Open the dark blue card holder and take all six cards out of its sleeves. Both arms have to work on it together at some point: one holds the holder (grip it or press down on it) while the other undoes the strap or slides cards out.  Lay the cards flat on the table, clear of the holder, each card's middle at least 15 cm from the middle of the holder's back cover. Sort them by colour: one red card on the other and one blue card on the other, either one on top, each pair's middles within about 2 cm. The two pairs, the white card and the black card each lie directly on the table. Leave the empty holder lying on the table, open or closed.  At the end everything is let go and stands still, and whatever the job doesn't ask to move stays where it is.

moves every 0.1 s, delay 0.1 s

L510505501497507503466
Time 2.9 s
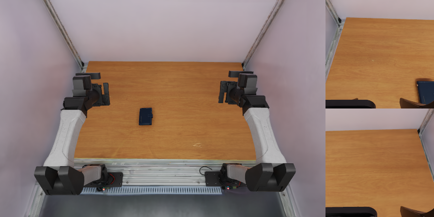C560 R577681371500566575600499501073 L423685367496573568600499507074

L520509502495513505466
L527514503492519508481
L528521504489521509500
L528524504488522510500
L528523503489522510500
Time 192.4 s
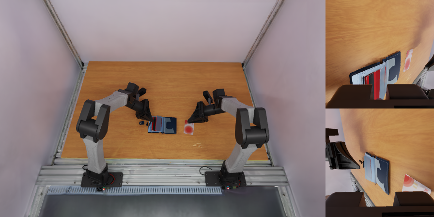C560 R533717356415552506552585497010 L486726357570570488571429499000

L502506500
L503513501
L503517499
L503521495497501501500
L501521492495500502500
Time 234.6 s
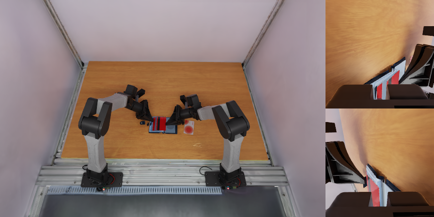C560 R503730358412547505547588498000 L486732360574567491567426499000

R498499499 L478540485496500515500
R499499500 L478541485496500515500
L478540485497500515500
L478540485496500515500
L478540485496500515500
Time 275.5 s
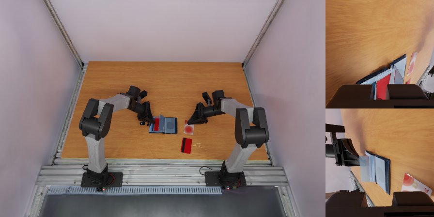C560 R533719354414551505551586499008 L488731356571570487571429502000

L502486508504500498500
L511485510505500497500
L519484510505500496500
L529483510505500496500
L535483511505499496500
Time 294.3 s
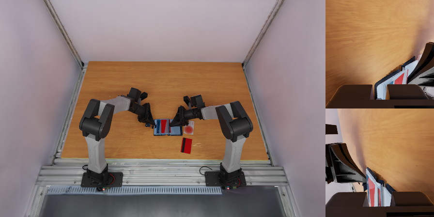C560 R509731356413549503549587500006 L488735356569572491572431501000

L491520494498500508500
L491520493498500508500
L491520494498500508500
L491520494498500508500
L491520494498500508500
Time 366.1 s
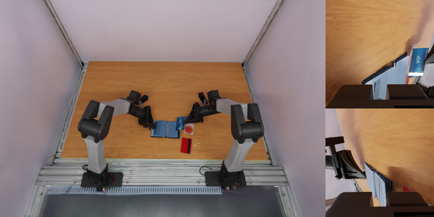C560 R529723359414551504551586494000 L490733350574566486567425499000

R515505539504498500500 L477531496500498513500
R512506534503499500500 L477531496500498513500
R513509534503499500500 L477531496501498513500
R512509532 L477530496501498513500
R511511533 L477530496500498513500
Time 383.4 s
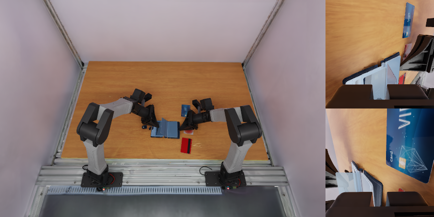C560 R522733351418556507556583498000 L495728349571569487569428498000

R502509496498500497500 L531496505500496501500
R502509496498500497500 L530498508500496501500
R502509496498500497500 L528502507499496502500
R502509496498500497500 L528506507498496503500
R502509496498500497500 L526512507498496503500
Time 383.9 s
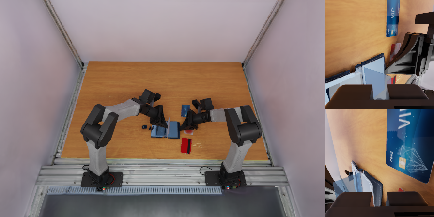C560 R522733351418556507556583498000 L507725347572568487568427496000

R502509496498500497500 L524515507498496503500
R502509496498500497500 L515514507498496503500
R502509496498500497500 L509511507498496503500
R502508497498500499500 L492502509499497502500
R502506498498499500500 L479495510500497502500
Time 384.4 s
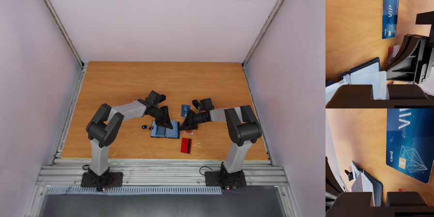C560 R522733351418556507556583498000 L513727346571569487569428498000

R501497499498499501500 L467495510
R500488500499499502500 L458492512503499499500
R499481502 L458492508504500498500
R498474506503499502500 L462499503503502498500
R498468510506499503500 L469505500502503498500
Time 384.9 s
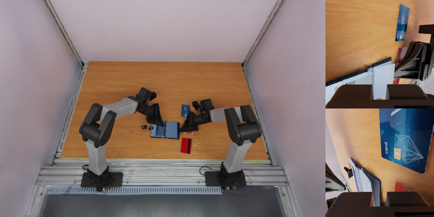C560 R522733348417556502556582491000 L500725350570571489571430502000

R497464515510499503500 L474507499502503499500
R496463518512499504500 L478507498502503499500
R496469517511499504500 L484507498502502499500
R497475515509499503500 L488508498
R497478513508499503500 L491508499
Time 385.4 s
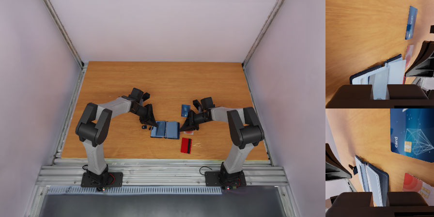C560 R523729348417556502556582491000 L491728350570570488571430501000

R497479514509499503500 L493508500
R497479514509500503500 L494508501
R495477514509500503514 L494507500
R493477511508500503509 L495506499
R494484506505500502508 L496506499
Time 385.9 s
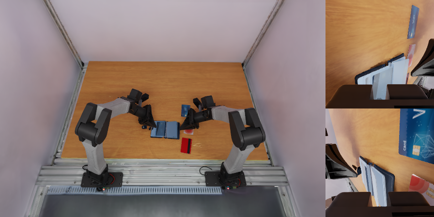C560 R522725349417555504555583495008 L490729350570570489571429499000

R495491503 L496506499
R497494503 L497505500
R498494504 L497505500
R498494504 L497505499
R498494504 L498505499
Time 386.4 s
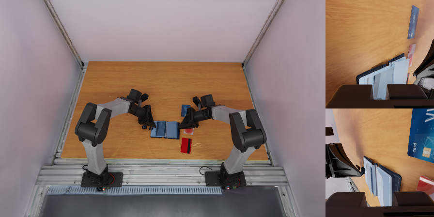C560 R521724350417555504555584497009 L490729350571570489570429499000

R498494504 L499504499
R499496503 L500503500
R499497502 L500503500
L499503500
L499503500
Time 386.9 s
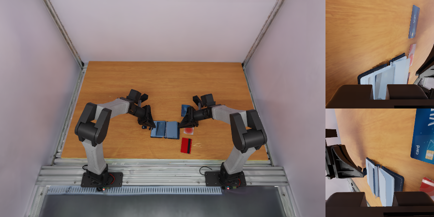C560 R521722350416554506554584497009 L489730350571570489570429499000

hold
hold
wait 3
R491501500500500502500 L501503499500501500500
R482502499 L502507499500502500500
R476505495497501503500 L502508498
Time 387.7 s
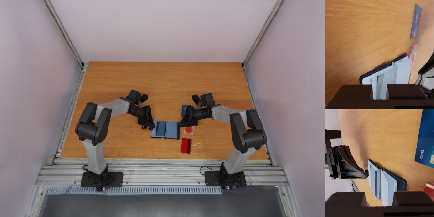C560 R519722352415553507553585501009 L489731350571570488570429499000

R476510491494502502500 L502507498
R487514489490503499500 L502503498
R493524486487503497500 L502504498
R495529489489503496500 L502505497
R498530489490503496500 L502505497
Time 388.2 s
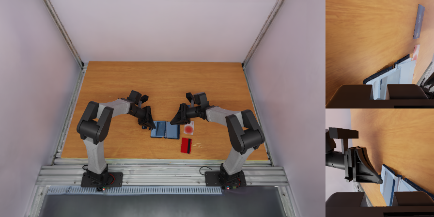C560 R509718354412547509547588507009 L489733350571570488570429498000

R499533487489503495500 L502503496
R499533488489502495500 L501503496
R498533488489502495500 L501503496
R500531488490502495500 L501503496
R501528489491502495500 L501503496
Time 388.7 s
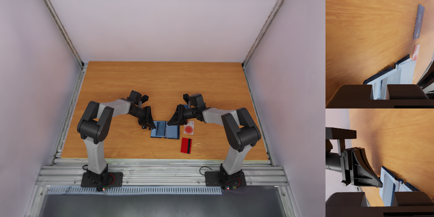C560 R505721354412547509547588505009 L489734350571569488570428498000

R502529489491502495500 L500503497
R501531489491501495500 L500503498
R501532489491501495500 L500503498
R503529489491501495500 L500503498
R504526490492502495500 L500503498
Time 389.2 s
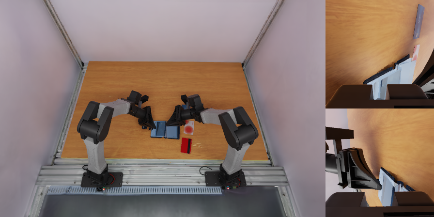C560 R503723353412547509548588504009 L489734350571569488570428498000

R505523490493502496500 L500503498
R506524490493502496500 L499503498
R506524489492501496500 L499502498
R507525488492501495500 L500502498
R506521490493501496500 L500502498
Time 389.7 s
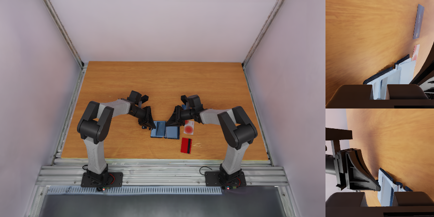C560 R503725353413548509548588502009 L489734350571569488569428498000

R504513493495501497500 L499503498
R502506497 L499502498
R501502499 L500502498
R501502499 L500502498
L499502498
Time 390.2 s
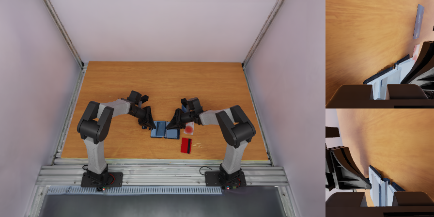C560 R504729351414551507551586497009 L489734350571569488569428498000

L500502498
L499502498
L499502498
R499501500 L500502498
R498502500 L499502498
R497503500 L499502498
R496503500 L499502498
R495503500 L499502498
R494504500 L500502499
R494503500 L499502499
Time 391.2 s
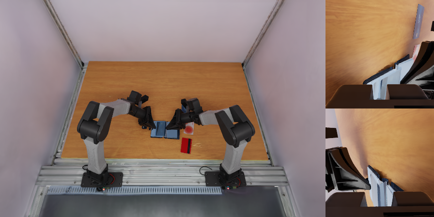C560 R504730351414551507551586495009 L489734350571569488569428498000

R496503501 L499502499
R497503501 L500502499
R497502501 L500502499
R497502501 L499502498
R497502501 L499502499
R497502501 L499502499
R498502501 L500502498
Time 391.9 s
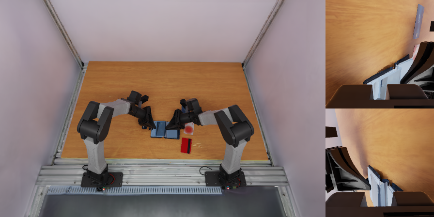C560 R503730351414551507551586496009 L489734350571569488569428498000

R499502502 L500502498
R499501502 L499502498
R499501502 L499502499
R499501502 L501502498
R499501502 L502502498
R499501502 L503502498
R499501502 L504501498
R499501502 L503501498
R499501502 L503502498
L503502498
L503501498
L503502498
L503502498
L503502498
L503502498
R498500501 L503502498
R497499501 L503502498
R498499501501500500492 L503501498
R498499501501500500492 L503502498
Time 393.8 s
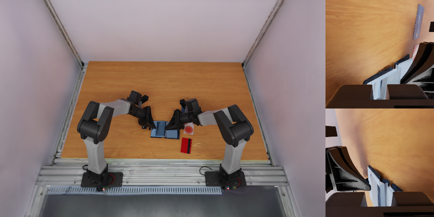C560 R503730351414551507551586496005 L490734350571569488569428498000

R499497501 L503501498
R499497501 L503501498
R499497501 L503501498
R499497501 L503502498
R499497501 L503501498
R499497501 L503501498
R499497501 L503501498
R499497501 L503502498
R499497501 L503502498
R499497501 L503501498
R499497501 L503502498
R499497501 L499507498499500504500
R499498501 L495512497499500507500
R499498501 L495512497499500506500
R501497501 L492515496499500508500
R503497501 L490519496499500509500
R504497501 L488521496499500510500
R504497501 L488522496499500510500
R506497500 L488521496499500510500
R509497500 L488521496499500510500
R511497500 L488521496499500510500
R512497499 L488521496499500510500
R513497499 L488521496499500510500
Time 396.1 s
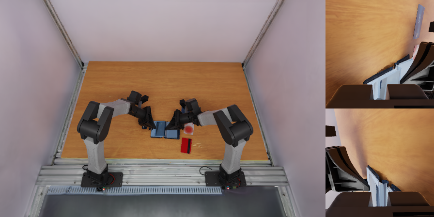C560 R502731351414551507551586497001 L489734350571569488569428499000

R515498499 L488521496499500510500
R514498499 L488521496499500510500
R512498499 L488521496499500510500
R512498499 L488521496499500510500
R512498499 L488521496499500510500
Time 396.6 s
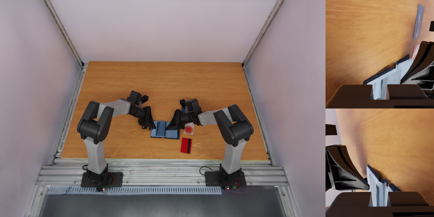C560 R503731350414551506551586499001 L490734350571569488569428499000

R512497499 L488521496499500510500
R512497499 L488521496499500510500
R510498499 L487522497500499510500
R509498500 L487522498500499510500
R509498499 L487522497500499511500
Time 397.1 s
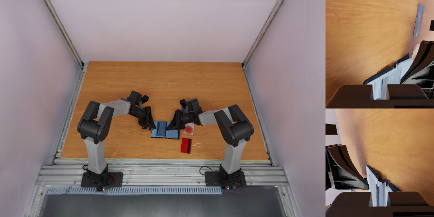C560 R504731350414551506551586499001 L490733350572568487569428499000

R508498500 L487522497500499511500
R506498500 L487522497500499511500
R502499499 L487521498500499511500
L487521497500499511500
L487521498500499511500
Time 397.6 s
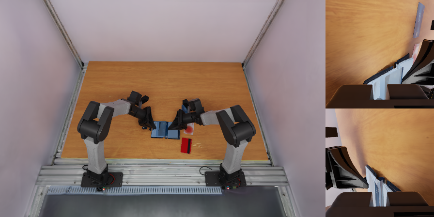C560 R506730350414551507551586497000 L490734349572568487569427499000

L487521498500499511500
L487521498500499511500
R499500499500500500514 L487521498500499511500
R499500499500500500509 L487521498500499511500
R499500499500500500507 L487521498500499511500
R500505499 L487521499500499511500
R499504500 L487521498500499511500
R499502501 L487521499500499511500
